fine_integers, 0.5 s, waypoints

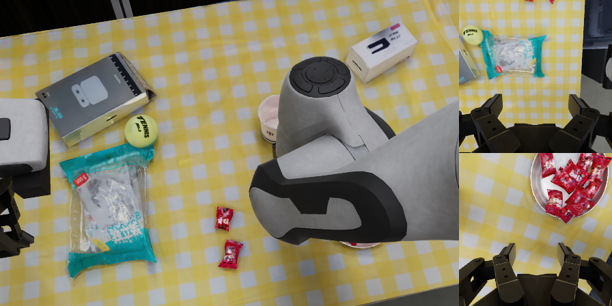R 364 -124 89, -10 -3 -99, -92 -37 11, 56. L 332 252 321, 2 -2 -100, -100 -1 -2, 85. Camera 114 35 880, 40 -6 -91, -16 -99 0
36361,-12391,8922,25302,-17125,-972,5574,33164,25234,32120,22265,-22135,366,8497

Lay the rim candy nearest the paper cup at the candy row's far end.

35433,-20509,7923,23036,-19744,-1478,5596,33159,25234,32116,22264,-22135,363,8500
